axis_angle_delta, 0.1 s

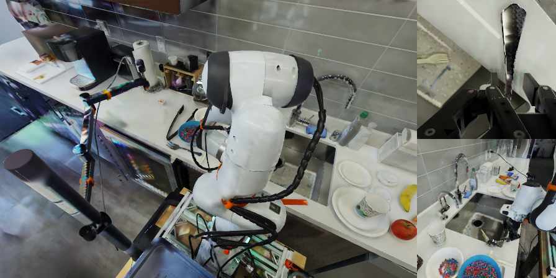R 315 153 195, 10 9 -99, -69 72 -1, 35. Camera -223 -43 1052, 55 34 -76, 52 -86 0

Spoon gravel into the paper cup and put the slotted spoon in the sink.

position: 0.4 0.1 -0.3; rotation: 0.36 0.19 0.91 0.6; gripper: 3.6
